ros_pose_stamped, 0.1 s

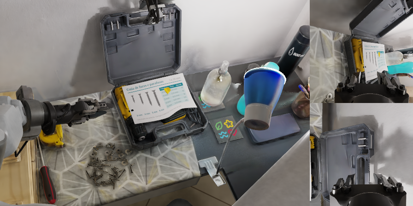R 636 -282 246, 48 -16 -86, 81 -27 51, 46. L 507 -54 113, -14 -88 -46, -35 -39 85, 42. Camera 84 256 901, 37 -45 -81, -65 -75 11
right_pose: {position: {x: 0.6364, y: -0.2822, z: 0.2455}, orientation: {x: 0.783, y: 0.562, z: 0.154, w: 0.215}}
right_gripper: {position: 0.0463}
left_pose: {position: {x: 0.5069, y: -0.0539, z: 0.1126}, orientation: {x: 0.833, y: -0.191, z: 0.034, w: 0.518}}
left_gripper: {position: 0.0418}

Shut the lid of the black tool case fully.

right_pose: {position: {x: 0.6365, y: -0.2822, z: 0.2456}, orientation: {x: 0.783, y: 0.562, z: 0.154, w: 0.216}}
right_gripper: {position: 0.0454}
left_pose: {position: {x: 0.5052, y: -0.0345, z: 0.1279}, orientation: {x: 0.835, y: -0.193, z: 0.027, w: 0.515}}
left_gripper: {position: 0.0610}
